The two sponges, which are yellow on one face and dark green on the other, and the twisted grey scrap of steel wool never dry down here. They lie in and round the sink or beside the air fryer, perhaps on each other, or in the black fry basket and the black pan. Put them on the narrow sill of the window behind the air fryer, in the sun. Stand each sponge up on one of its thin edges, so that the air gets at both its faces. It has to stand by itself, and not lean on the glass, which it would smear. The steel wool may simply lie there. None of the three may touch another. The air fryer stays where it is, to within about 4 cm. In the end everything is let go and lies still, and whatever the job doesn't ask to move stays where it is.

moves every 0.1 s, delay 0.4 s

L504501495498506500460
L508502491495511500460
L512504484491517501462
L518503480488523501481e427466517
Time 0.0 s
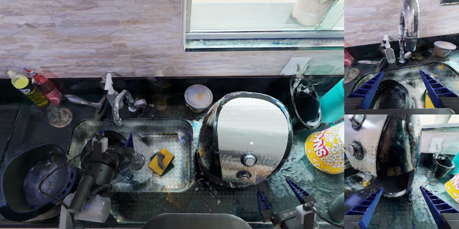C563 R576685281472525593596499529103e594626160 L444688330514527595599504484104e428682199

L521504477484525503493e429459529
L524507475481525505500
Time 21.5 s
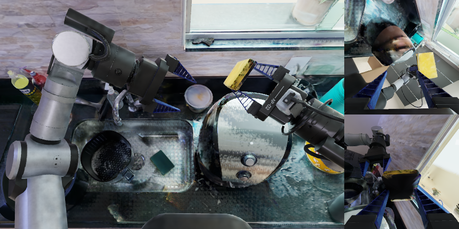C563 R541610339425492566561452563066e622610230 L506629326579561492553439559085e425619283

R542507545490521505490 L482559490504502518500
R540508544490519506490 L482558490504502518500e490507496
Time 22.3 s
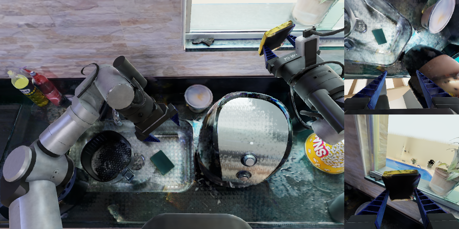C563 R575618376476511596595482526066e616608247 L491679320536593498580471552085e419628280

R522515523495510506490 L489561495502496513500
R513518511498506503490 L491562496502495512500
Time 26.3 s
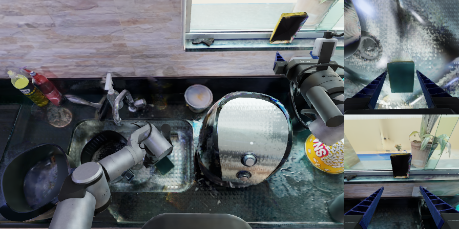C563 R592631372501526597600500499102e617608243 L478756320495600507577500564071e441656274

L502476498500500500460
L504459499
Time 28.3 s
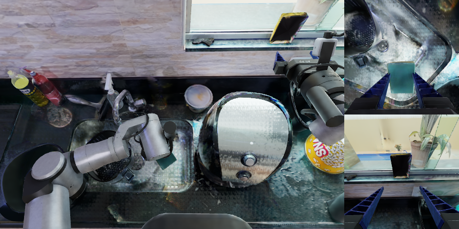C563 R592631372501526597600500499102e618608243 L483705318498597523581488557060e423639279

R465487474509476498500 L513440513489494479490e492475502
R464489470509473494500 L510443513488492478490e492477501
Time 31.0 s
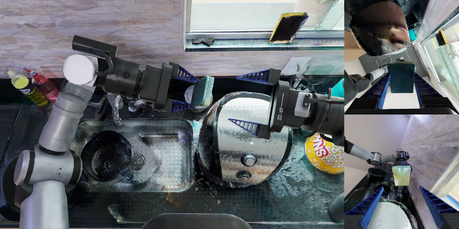C563 R533614319402498521520461590102e619612239 L515622327594534494520461590060e422630281

R472498505
R466498507
R468498505
R473499504
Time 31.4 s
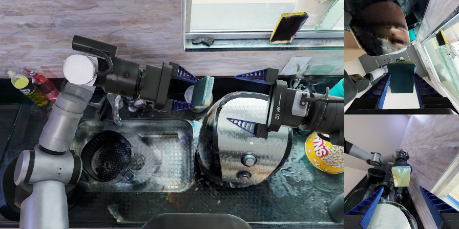C563 R530613320402497521520461590102e619613241 L515622327594534494520461590060e422630281

R481500504500499500480
R488500502500499500480
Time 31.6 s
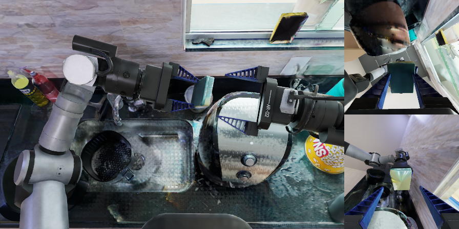C563 R523613322402497521520461590102e618614244 L515622327594534494520461590060e422630281

R495500503500501500460
R498501502500501499460
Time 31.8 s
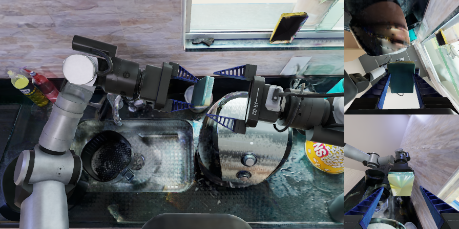C563 R517613323402497521520461590102e616616247 L515622327594534494520461590060e422630281

R499501501499500499460
R500501501500500500460
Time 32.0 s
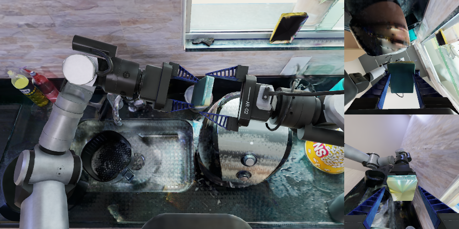C563 R514613323402497520519461590084e615616249 L515622327594534494520461590060e422630281

R500501500500500500460
R500501500500500500460
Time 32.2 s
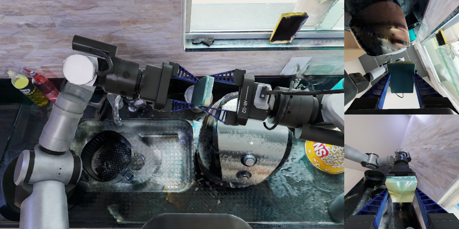C563 R514613323402497520520461590059e615616249 L515622327594534495519461590060e422630281

hold
hold
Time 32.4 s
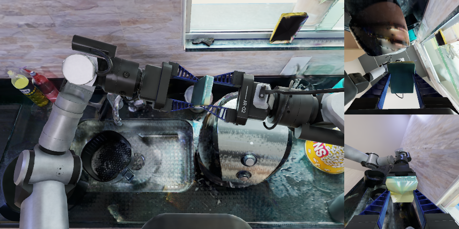C563 R514613323402497520520461590059e615616249 L515622327594534495519461590060e422630281

L500499499500500500540
L500499499500500500540
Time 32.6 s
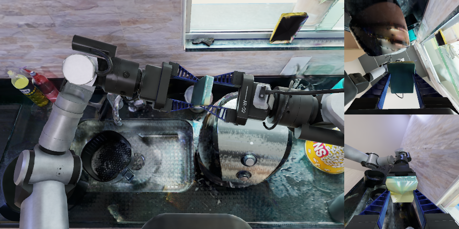C563 R514613323402497520520461590059e615616249 L515622327594534495519461590060e422630281

L500500500500500500537
L499501502500500500518
L499501502500500500505
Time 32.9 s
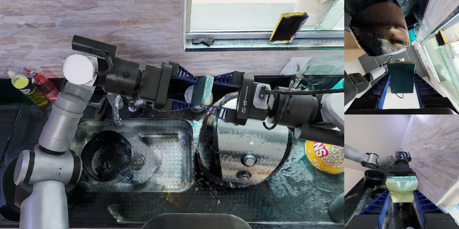C563 R514613323402497520520461590059e615616249 L515621327594534494519461590066e422630281

hold
hold
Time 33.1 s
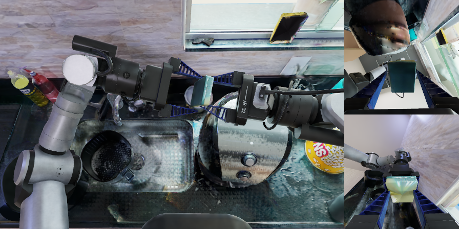C563 R514613323402497520520461590059e615616249 L516621327594534494520461590098e422630281

hold
L493498501
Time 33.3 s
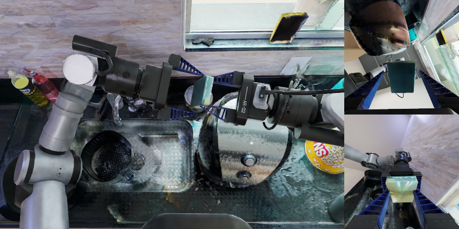C563 R514613323402497520520461590060e615616249 L515621327594534494520461590103e422630281

L486495501
R505501507497504500490 L475490503
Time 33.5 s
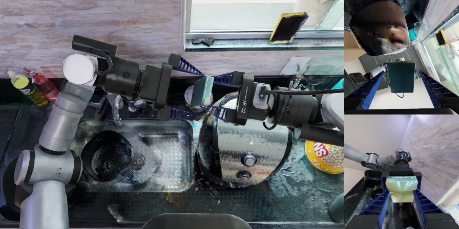C563 R514613323402497520520461590060e615616249 L515621327594534494520461590103e422630281

R509501514495509501490 L468488503
R516501522493515502490 L465487504
R520501527492519502490 L465487504
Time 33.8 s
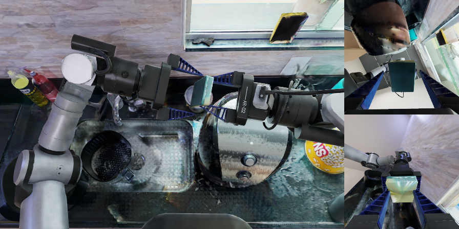C563 R514613323402497520520461590060e615616249 L513621327594534494520461590103e421629281

R523501532492522503490 L473489503
R524501534491524505490 L481492503
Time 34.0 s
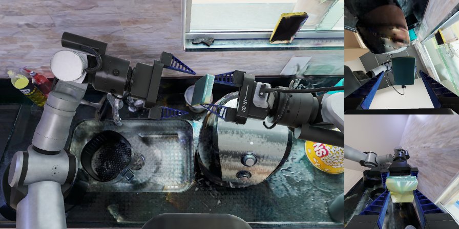C563 R515613327404498527526464590060e616615248 L506618327594534493520461590103e418627280

R525502536491525506490 L490496501
R524502536492525505490 L496498501
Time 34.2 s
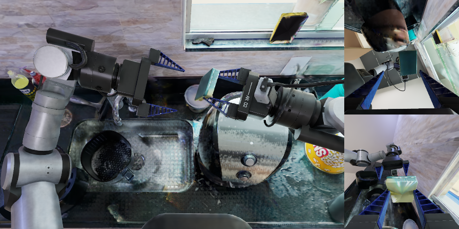C563 R520614333409498541539470587060e617613245 L499616328594534493520461590103e416625279

R524501538493525505490
R524500539494524505490
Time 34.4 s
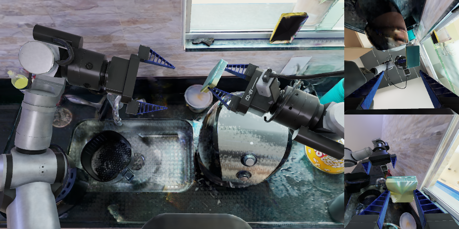C563 R525614341418498557556478580060e618611243 L495614328594534494520461590103e415624279

R524502541493523504490
R524502544493523503490
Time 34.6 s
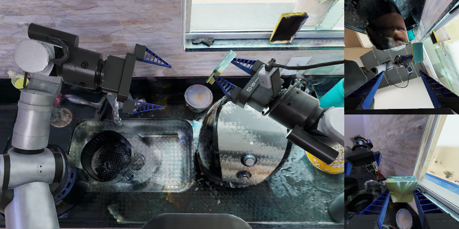C563 R531615349430499572571485569060e618608243 L494614328594534494520461590103e414624279

R526502547493522502490
R526502548492520501490
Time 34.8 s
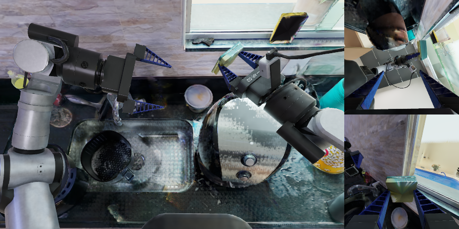C563 R536615358445500584583491555060e616605246 L494614328594534494520461590103e414624279

R528504550492520500490
R528504550491519499490
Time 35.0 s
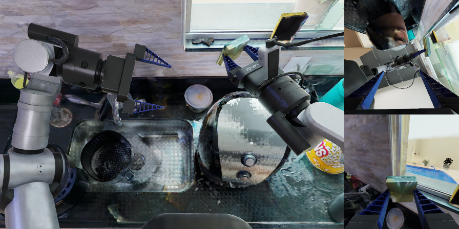C563 R541616367460504592592496540060e612604252 L494614328594534494520461590103e414624279

R524508542491516499490
R521507535492514500490
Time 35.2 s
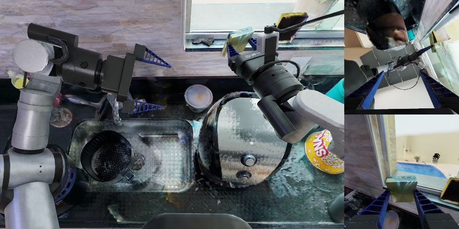C563 R546618377474510596597499526060e607603259 L494614328594534494520461590103e414624279

R512514520494509501490
R506515509498504501490
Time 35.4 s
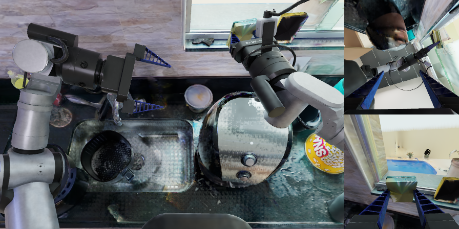C563 R552620387488518598599499513060e601603266 L494614328594534494520461590103e414624279

R504515503 Le495497498
R502512501 Le495496498
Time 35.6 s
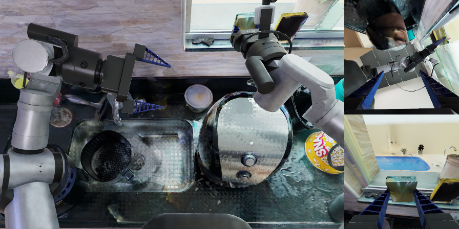C563 R555622394497524597600499503060e594603271 L494614328594534494520461590103e414624279

R501507500 L501502501
R499505500
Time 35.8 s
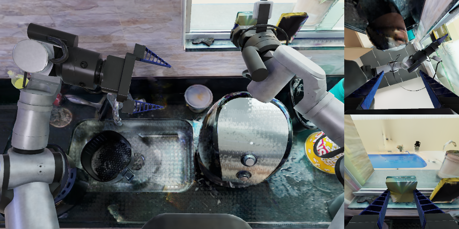C563 R556625396500526597600499500060e592604273 L494614328594534494520461590103e414623279

R499501500500500501540
R499499500500500501540
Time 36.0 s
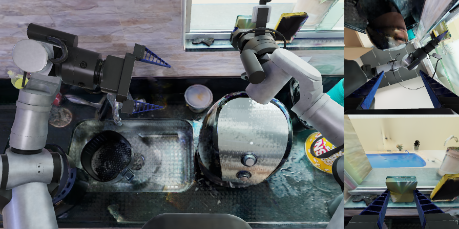C563 R557628397501526597600499499060e592605274 L494614328594534494520461590103e413623279

R499499493500500501536
R499500486500500501516
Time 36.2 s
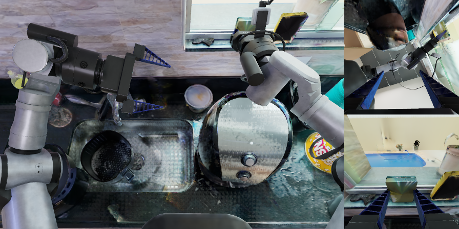C563 R557629397501526597600499499060e592606274 L494614328594534494520461590103e413623279

R500499474
R500498465
